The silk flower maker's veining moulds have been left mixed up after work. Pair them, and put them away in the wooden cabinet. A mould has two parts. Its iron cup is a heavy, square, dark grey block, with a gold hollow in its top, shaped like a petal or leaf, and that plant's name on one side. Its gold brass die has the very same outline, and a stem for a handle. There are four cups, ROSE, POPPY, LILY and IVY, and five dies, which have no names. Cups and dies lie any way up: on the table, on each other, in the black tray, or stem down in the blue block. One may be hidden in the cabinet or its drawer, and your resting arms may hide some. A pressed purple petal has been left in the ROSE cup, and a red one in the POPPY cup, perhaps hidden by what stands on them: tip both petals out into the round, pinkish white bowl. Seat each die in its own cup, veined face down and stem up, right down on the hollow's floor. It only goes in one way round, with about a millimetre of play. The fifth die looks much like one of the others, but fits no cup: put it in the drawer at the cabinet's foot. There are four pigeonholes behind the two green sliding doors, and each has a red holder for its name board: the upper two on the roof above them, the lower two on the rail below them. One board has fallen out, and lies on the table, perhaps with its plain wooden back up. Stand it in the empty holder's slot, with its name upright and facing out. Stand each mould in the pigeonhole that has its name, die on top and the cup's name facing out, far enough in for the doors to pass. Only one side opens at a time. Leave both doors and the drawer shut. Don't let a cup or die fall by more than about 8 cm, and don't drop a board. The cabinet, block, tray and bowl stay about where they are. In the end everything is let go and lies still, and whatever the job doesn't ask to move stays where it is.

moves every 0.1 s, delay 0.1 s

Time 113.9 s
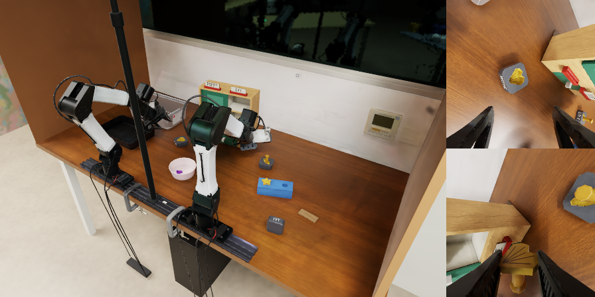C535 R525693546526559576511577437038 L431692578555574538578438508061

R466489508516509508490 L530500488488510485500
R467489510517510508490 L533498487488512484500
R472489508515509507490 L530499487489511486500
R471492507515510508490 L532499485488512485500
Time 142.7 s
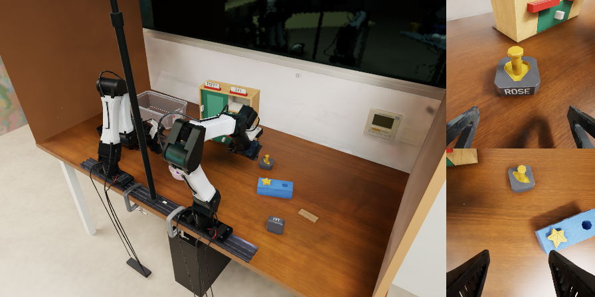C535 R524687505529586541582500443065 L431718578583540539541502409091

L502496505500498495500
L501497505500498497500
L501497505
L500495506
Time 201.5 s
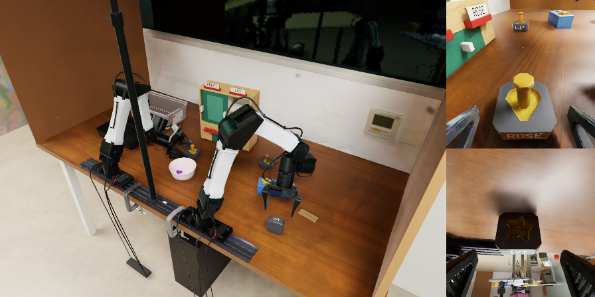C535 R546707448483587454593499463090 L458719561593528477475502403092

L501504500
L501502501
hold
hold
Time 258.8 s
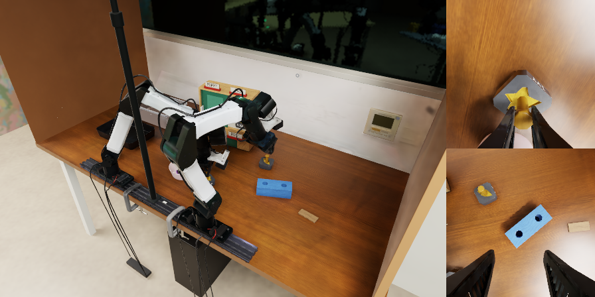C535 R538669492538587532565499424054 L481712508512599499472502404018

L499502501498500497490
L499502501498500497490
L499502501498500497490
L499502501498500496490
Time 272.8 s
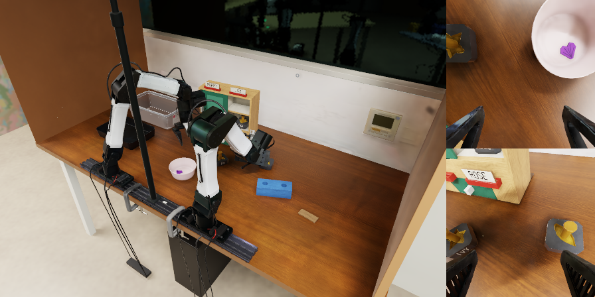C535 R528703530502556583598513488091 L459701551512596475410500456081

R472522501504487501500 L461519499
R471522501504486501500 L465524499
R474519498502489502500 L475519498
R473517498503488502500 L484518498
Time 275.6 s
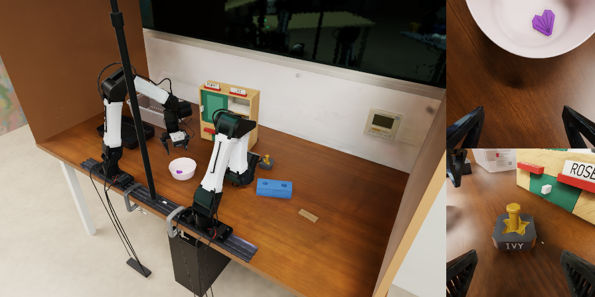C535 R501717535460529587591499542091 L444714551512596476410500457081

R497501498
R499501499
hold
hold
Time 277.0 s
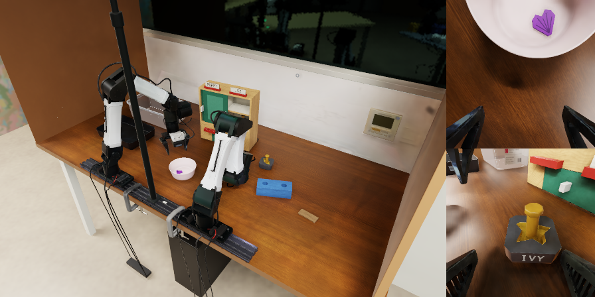C535 R494720539456529585589500547091 L444714551512596476410500457081

R506499517501504500500
R505500517501504500500
R506499516501504499500
R507497514500504499500
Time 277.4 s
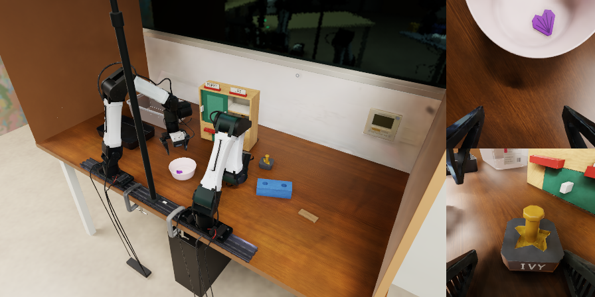C535 R493721541456529585589500546091 L444714551512596476410500457081

R509496512501504499500
R509495510501504500500
R509495510501504500500
R509495509501504500500
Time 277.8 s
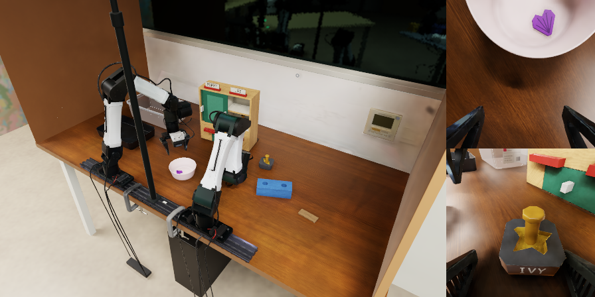C535 R493721542456530585589500546091 L444714551512596476410500457081

R509495509501504500500
R507496508501503500500
R505497505
R503498503
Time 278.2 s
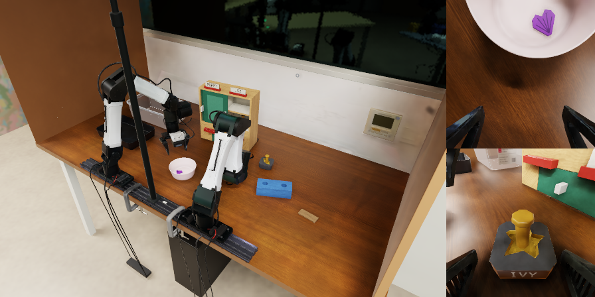C535 R495721544458530586590500544091 L444714551512596476410500457081

R501499501
hold
hold
hold
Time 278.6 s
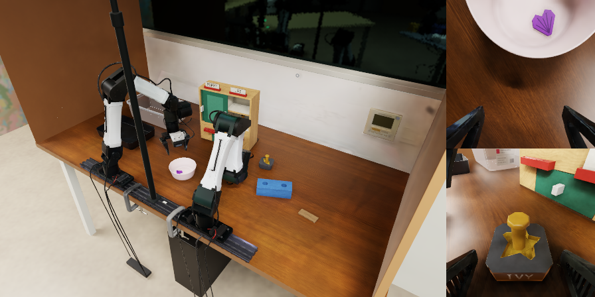C535 R495720544459529586590500543091 L444714551512596476410500457081

R500499500500500499460
R500499500500500499460
R500499500500500499460
R500499500500500499460
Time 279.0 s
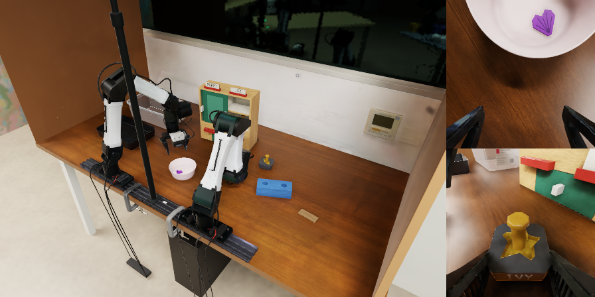C535 R495720544459529586590500543060 L444714551512596476410500457081

R500499500500500499460
R500499500500500500460
R500489501501499499490
R499478501
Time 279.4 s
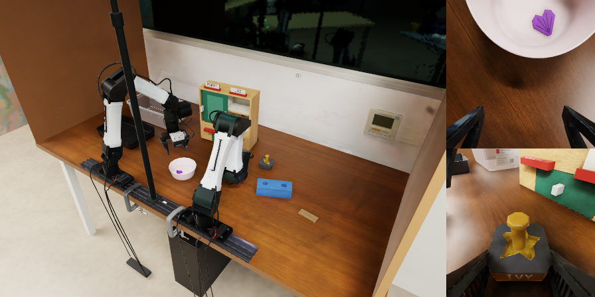C535 R495720544459530586590500543060 L444714551512596476410500457081

R500469501503501499490
R499460501506503499490
R499450502510508499490
R498440503513512499490
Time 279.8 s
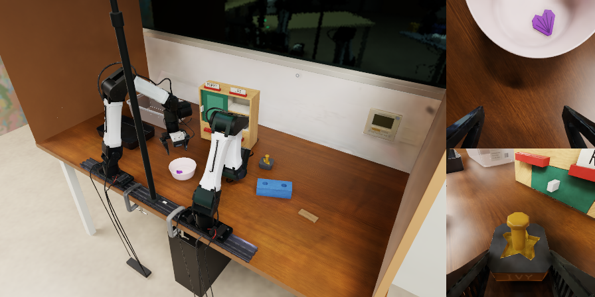C535 R496718543464535587593502538060 L444714551512596476410500457081

R498434503515516500490
R501432502515519500490
R505430502515522501490
R509427502515525501490
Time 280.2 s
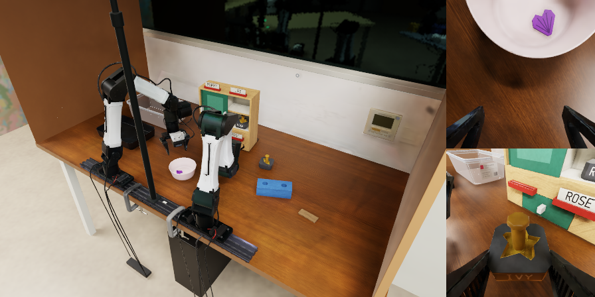C535 R494705542479529593597498522060 L444714551512596476410500457081

R512427503516526501490
R514427503517527500490
R517429504517527500490
R519430505518528500490
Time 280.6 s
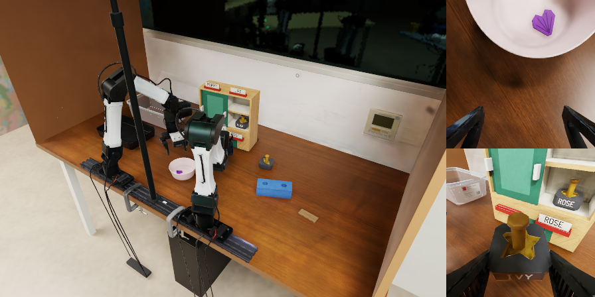C535 R494691542500525597600496501060 L444714551512596476410500457081

R522431509519529500490
R524428513521530499490
R522431513521523499490
R523431517523522500490
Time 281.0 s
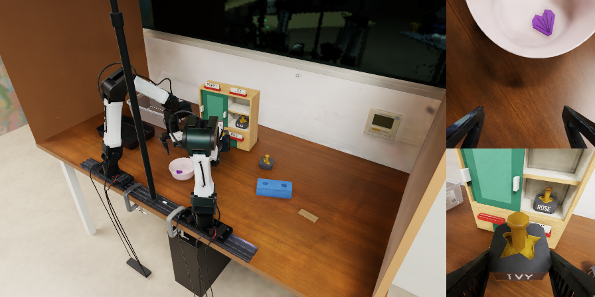C535 R497684543526522594597492475060 L444714551512596476410500457081

R523435519523523500490
R522442524522520501490
R522452524518515501490
R521460520516511501490
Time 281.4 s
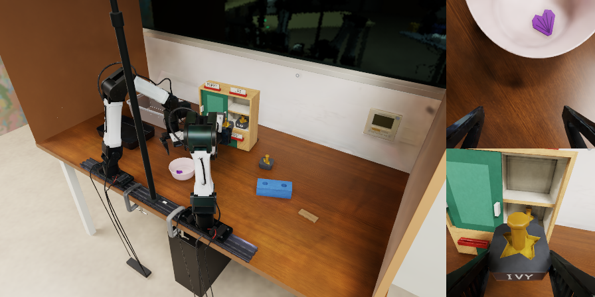C535 R501678547540513591592493460060 L444714551512596476410500457081

R515462516515508501490
R512460516515505501490
R512457516516504501490
R512457516516503501490
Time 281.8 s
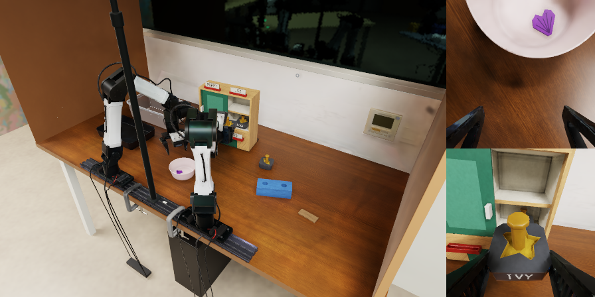C535 R503679551545513588589492456060 L444714551512596476410500457081

R513458516515503501490
R512458516515502501490
R511458517515502501490
R509459515515501501490
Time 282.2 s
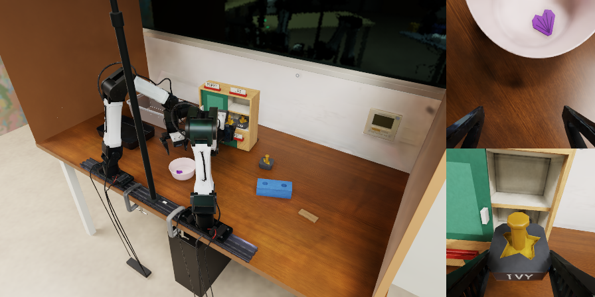C535 R505678553546513588589492455060 L444714551512596476410500457081

R508460513515501501490
R507460510515501501490
R507459510515501501490
R506457510515501501490
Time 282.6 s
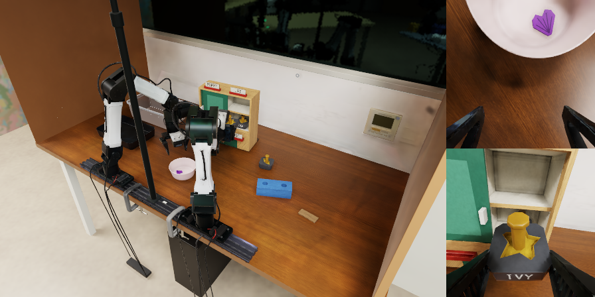C535 R505679554546513588589492454060 L444714551512596476410500457081

R506457510515501501490
R505462508514501501490
R503474504509500501490
R501488500504500500490
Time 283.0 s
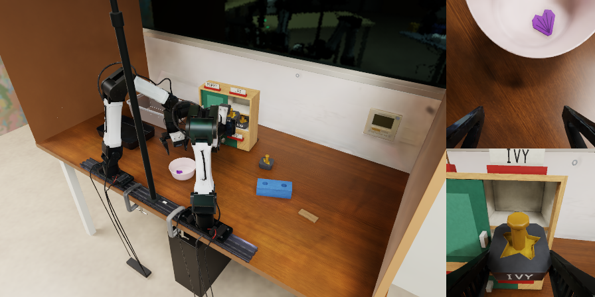C535 R507671557547504588588498453060 L444714551512596476410500457081

R500495499
R499495499
R499495499
R499495499
R499495499
R499496499
R499496499
R499497499
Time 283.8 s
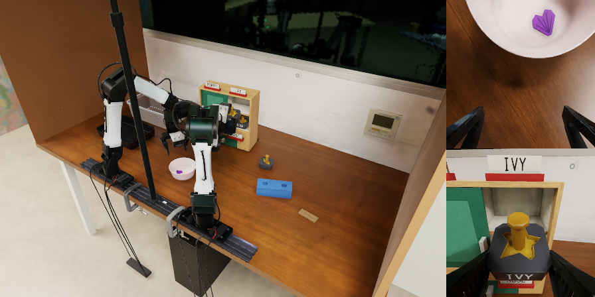C535 R507669557548502588588499452060 L444714551512596476410500457081

hold
hold
hold
hold
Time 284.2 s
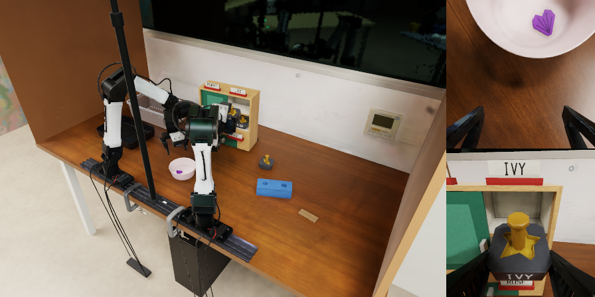C535 R507668557548501588588499452060 L444714551512596476410500457081

R503501507
R507500514
R511500521
R514503526498500501490
R514513527495500501490
R512519525494500501490
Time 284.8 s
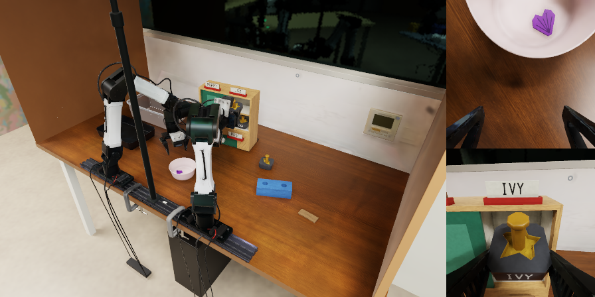C535 R510663562548498588588501452060 L444714551512596476410500457081

R509519521495500501490
R507520517496500501490
R506521514496500501490
R507523512496500501490
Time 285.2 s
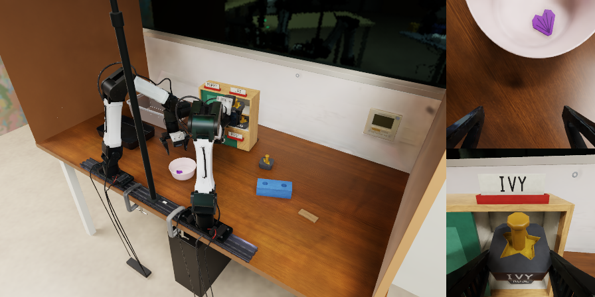C535 R512665566548499588588500452060 L444714551512596476410500457081

R507523510497500501490
R507521510
R506521510
R505520510497500501490
